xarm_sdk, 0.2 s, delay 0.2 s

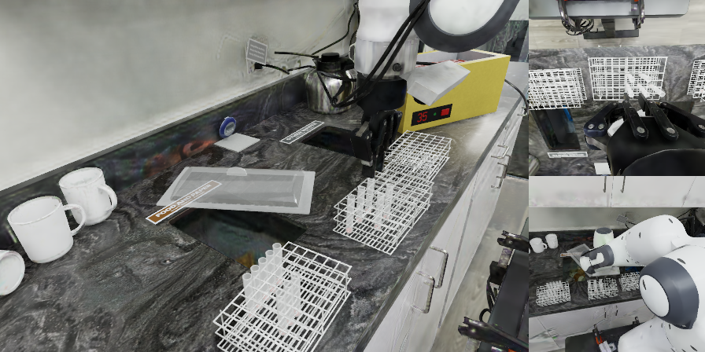R 399 167 104, 0 -1 -100, -10 100 -1, 27. Camera 105 671 414, 66 -57 -49, -68 -73 -7
arm.set_servo_cartesian([399.3, 167.2, 104.1, -179.6, 0.1, -174.5])
arm.set_gripper_position(257)

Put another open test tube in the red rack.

arm.set_servo_cartesian([401.3, 167.9, 79.8, -180.0, -0.2, -174.1])
